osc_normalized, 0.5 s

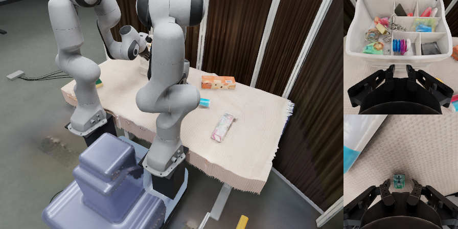R 238 -143 25, -14 8 -99, -51 -86 0, 64. L 507 184 152, 59 -3 -81, -4 -100 1, 36. Camera -586 -591 875, 64 35 -68, 49 -87 0

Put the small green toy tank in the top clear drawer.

[0.000, -0.001, -0.002, 0.007, -0.005, -0.005, 0.76, -0.001, 0.000, -0.004, 0.000, 0.000, 0.000, 0.15]
